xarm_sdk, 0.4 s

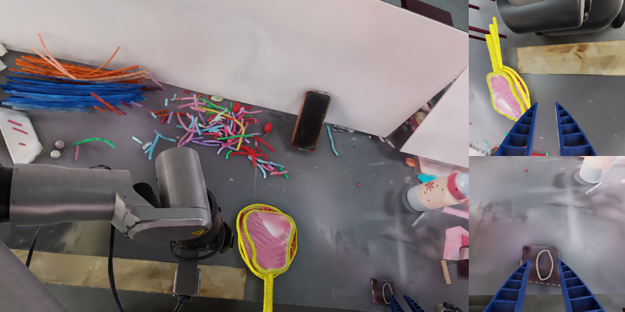R 153 -488 56, 76 -1 -65, 3 -100 5, 38. L 213 70 132, -13 -36 -93, 2 93 -36, 24. Camera 105 243 865, 40 -27 -88, 7 -95 32
right.set_servo_cartesian([153.3, -487.7, 56.4, 175.5, -49.2, 5.1])
right.set_gripper_position(317)
left.set_servo_cartesian([212.8, 69.8, 131.9, -158.6, -6.3, 176.3])
left.set_gripper_position(202)

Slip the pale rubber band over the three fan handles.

right.set_servo_cartesian([156.9, -488.0, 50.4, 175.4, -49.3, 5.1])
right.set_gripper_position(324)
left.set_servo_cartesian([212.6, 68.8, 132.6, -158.4, -6.4, 176.3])
left.set_gripper_position(204)
